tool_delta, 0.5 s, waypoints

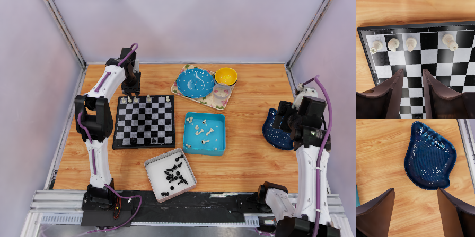R 387 737 416, 20 65 73, 97 0 -26, 60. L -220 861 642, 1 93 36, 100 0 -3, 26. Camera 958, -1 86 51, 100 2 0

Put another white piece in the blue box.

R500500500500500500499 L505496549500499501499
